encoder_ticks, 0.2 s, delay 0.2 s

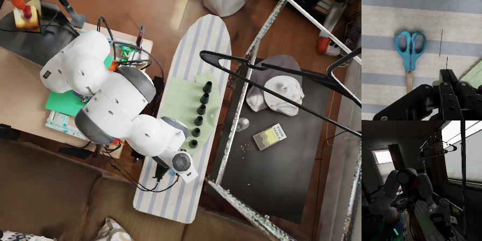R joints -28 42 1 -131 -9 173 -26, 443 -221 194, 0 -2 -100, -10 99 -2, 1. Camera 435 -202 1425, -5 15 -99, 95 30 0
1728,2520,2057,562,1947,4016,1756,1

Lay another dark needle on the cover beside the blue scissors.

1706,2584,2073,660,1966,3971,1750,0
